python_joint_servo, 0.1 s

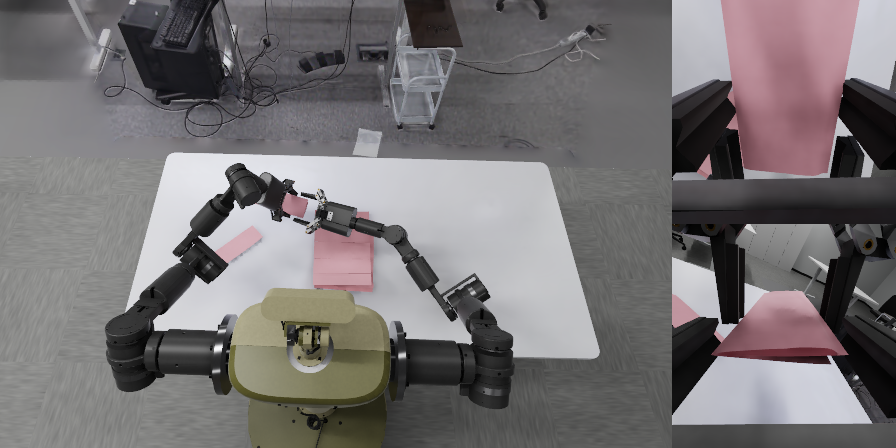R joints -59 83 53 -76 85 39 -90, 526 88 212, 37 91 -20, 85 -24 46, 76. L joints -139 -97 133 -91 -32 104 -129, 538 115 205, 26 -32 -91, 90 -27 35, 66. Camera -142 -41 1379, 46 0 -89, 4 -100 2
right.servo_j([-1.022, 1.444, 0.916, -1.328, 1.475, 0.678, -1.569])
right.gripper.move(0.076)
left.servo_j([-2.430, -1.696, 2.317, -1.595, -0.558, 1.820, -2.245])
left.gripper.move(0.066)

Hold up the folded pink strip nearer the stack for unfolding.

right.servo_j([-1.021, 1.447, 0.917, -1.323, 1.476, 0.678, -1.573])
right.gripper.move(0.073)
left.gripper.move(0.064)
